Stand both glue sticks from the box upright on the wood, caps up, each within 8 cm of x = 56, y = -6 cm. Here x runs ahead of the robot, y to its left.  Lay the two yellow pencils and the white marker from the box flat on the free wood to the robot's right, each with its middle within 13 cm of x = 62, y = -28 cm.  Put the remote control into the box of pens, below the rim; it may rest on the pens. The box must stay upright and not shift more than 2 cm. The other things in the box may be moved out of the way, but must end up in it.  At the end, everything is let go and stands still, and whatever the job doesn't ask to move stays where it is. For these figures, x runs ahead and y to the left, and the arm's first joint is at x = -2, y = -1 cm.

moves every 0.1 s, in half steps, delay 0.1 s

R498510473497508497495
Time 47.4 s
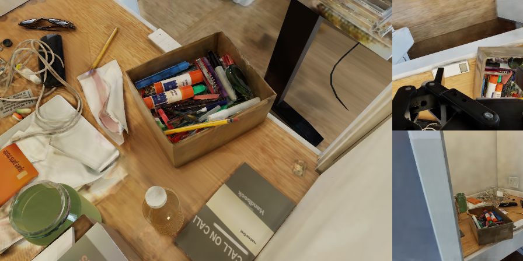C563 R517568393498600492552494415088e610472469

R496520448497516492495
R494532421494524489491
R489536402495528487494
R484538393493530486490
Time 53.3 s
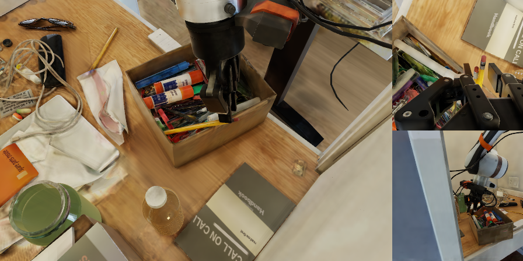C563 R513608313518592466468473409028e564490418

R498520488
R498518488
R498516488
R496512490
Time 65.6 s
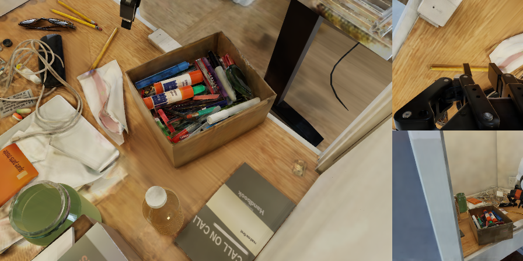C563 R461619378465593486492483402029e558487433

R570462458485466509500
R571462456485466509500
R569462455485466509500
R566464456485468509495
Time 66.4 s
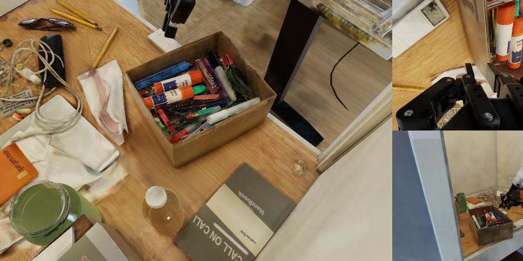C563 R486610362470587462526469409023e563481444

R562472450485470511500
R561476448483470510500
R560480445483468510500
R560486441481468509500
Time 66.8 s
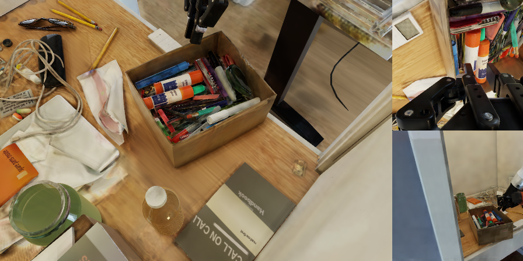C563 R499607354474584453541466416023e563480448

R558490435479468508500
R534492449481478505500
R530498450481478503500
R524498454483480504500
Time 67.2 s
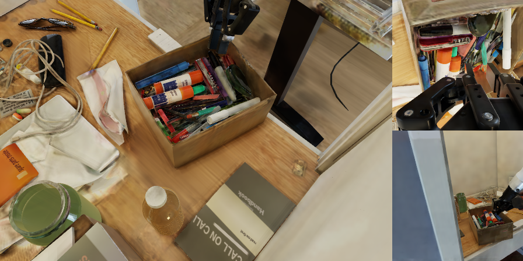C563 R510607348479581446553463424023e561481449

R523500451481480505500
R513498460483486504500
R512498462485488505500
R507498464486488503500
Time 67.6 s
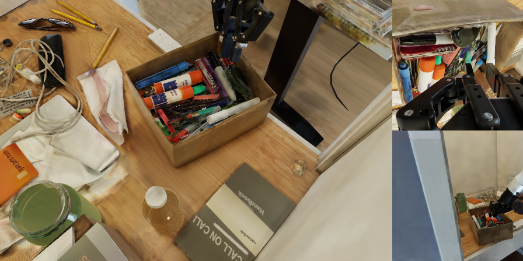C563 R515608344484579441560460430023e557483450

R506496466488490503500
R501496468488490503500
R498496469488492503500
R497496471488492503500
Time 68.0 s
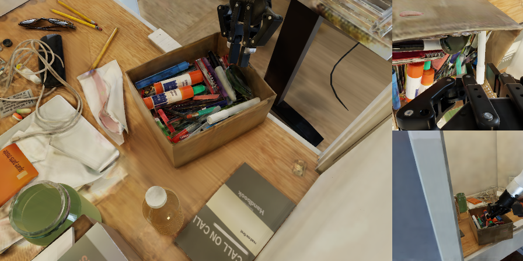C563 R519608341487578438564459435023e555484449

R496496472488494503500
R495498472488494503500
R490496476488496503500
R487496479490496504500
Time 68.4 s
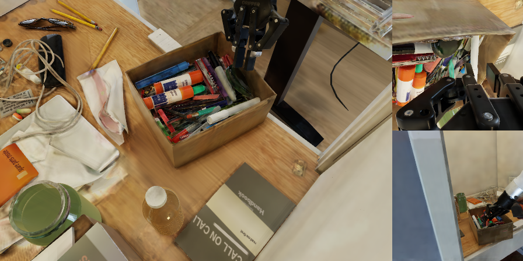C563 R521609339488577437566458437023e554485449

R481496483490498502500
R480494485492500503500
R478494484492500503500
R478494484492500503500
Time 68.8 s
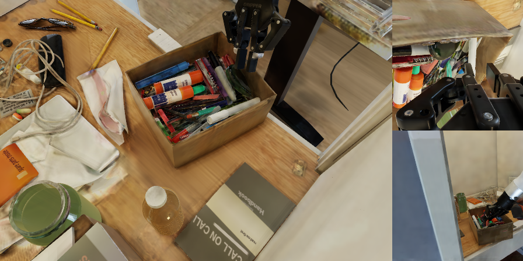C563 R522609339488576436566458438023e553486449

R480494485492500503500
R486496487493500501500
R489498489
R495498491
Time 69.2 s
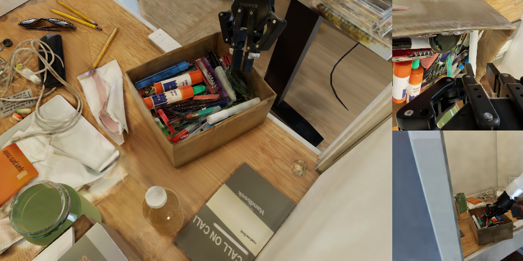C563 R520608338487574434567457439023e551487449

R498498495
hold
hold
hold
